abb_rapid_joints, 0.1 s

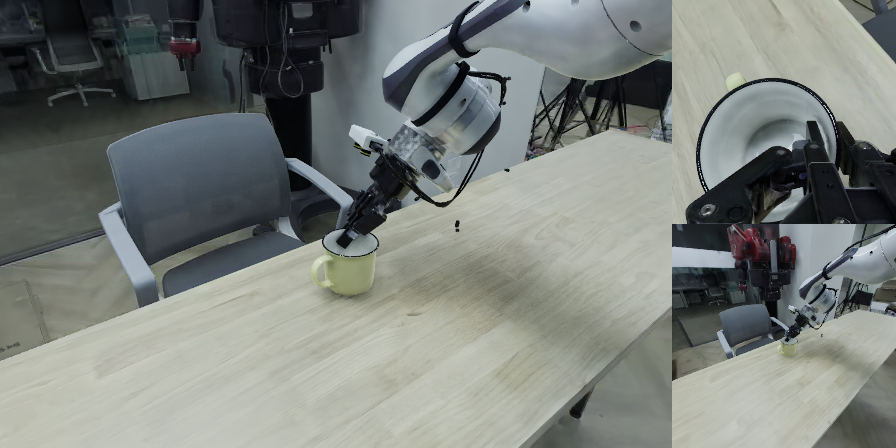R joints -12 76 3 -51 47 122 84, 791 -10 70, 21 63 -75, 85 -49 -18, 12. Camera 287 392 473, 69 -52 -50, -61 -79 -1
MoveAbsJ [-12.4,76.2,2.8,-51.2,47.1,122.4,84.3], vmax, fine, tool0;
g_MoveTo 11.7;

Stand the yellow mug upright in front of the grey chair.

MoveAbsJ [-12.5,76.7,2.9,-50.8,47.0,122.5,84.3], vmax, fine, tool0;
g_MoveTo 45.9;
